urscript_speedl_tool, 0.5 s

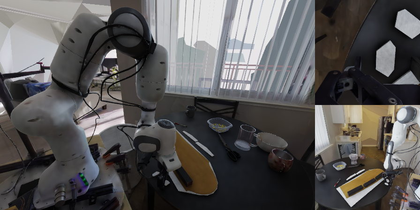R 37 614 446, 0 100 0, 35 0 94, 77. Camera 627, 0 39 92, 100 0 0

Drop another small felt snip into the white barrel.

speedl(in_tool([0.000, -0.001, 0.000, 0.00, 0.00, 0.00]), a=5)
rq_move(148)
